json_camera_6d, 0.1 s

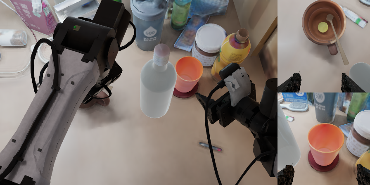R 177 -11 765, -52 -47 71, 80 -56 21, 78. L -104 -17 699, -19 21 96, 73 -62 28, 49. Camera 828, 0 -39 -92
{"right": {"position": [0.177, -0.011, 0.765], "rotation": [-0.298, -0.683, -0.667, 0.801, -0.559, 0.214], "gripper": 0.078}, "left": {"position": [-0.104, -0.017, 0.699], "rotation": [-0.652, -0.757, 0.039, 0.735, -0.618, 0.280], "gripper": 0.049}}

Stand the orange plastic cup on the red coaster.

{"right": {"position": [0.177, 0.015, 0.765], "rotation": [-0.317, -0.708, -0.632, 0.774, -0.578, 0.259], "gripper": 0.078}, "left": {"position": [-0.104, -0.017, 0.699], "rotation": [-0.652, -0.757, 0.037, 0.734, -0.619, 0.281], "gripper": 0.050}}
